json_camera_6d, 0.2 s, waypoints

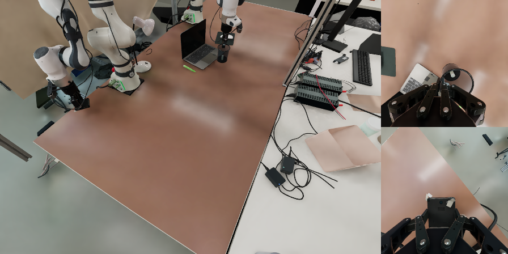R -668 -140 1078, 1 57 82, -37 -76 53, 72. L 243 -594 1283, 1 55 83, -8 83 -55, 6. Camera 878, -2 -56 -83
{"right": {"position": [-0.668, -0.140, 1.078], "rotation": [-0.929, 0.311, -0.200, -0.369, -0.763, 0.531], "gripper": 0.072}, "left": {"position": [0.243, -0.594, 1.283], "rotation": [0.997, 0.058, -0.056, -0.079, 0.832, -0.548], "gripper": 0.006}}

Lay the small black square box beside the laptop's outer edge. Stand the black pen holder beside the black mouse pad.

{"right": {"position": [-0.612, -0.093, 1.046], "rotation": [-0.867, 0.420, -0.268, -0.498, -0.711, 0.497], "gripper": 0.032}, "left": {"position": [0.258, -0.648, 1.314], "rotation": [0.997, 0.059, -0.056, -0.081, 0.825, -0.560], "gripper": 0.000}}
